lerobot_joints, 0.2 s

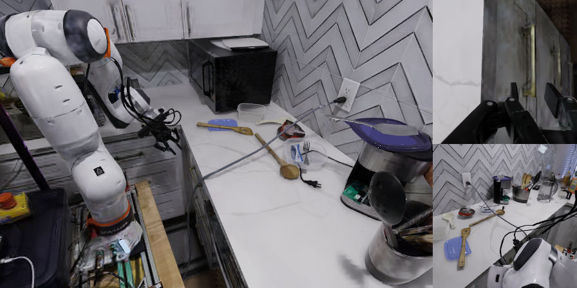R joints 16 -5 44 -149 -45 123 17, 298 247 -15, 45 -50 -75, -83 9 -56, 36. Camera 112 -558 582, 36 74 -57, 90 -44 -1
{"j1.pos": 15.7, "j2.pos": -5.5, "j3.pos": 44.5, "j4.pos": -149.4, "j5.pos": -45.2, "j6.pos": 123.3, "j7.pos": 17.0, "grip.pos": 41}

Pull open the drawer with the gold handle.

{"j1.pos": 14.8, "j2.pos": 5.5, "j3.pos": 44.6, "j4.pos": -147.7, "j5.pos": -58.4, "j6.pos": 121.8, "j7.pos": 31.0, "grip.pos": 41}
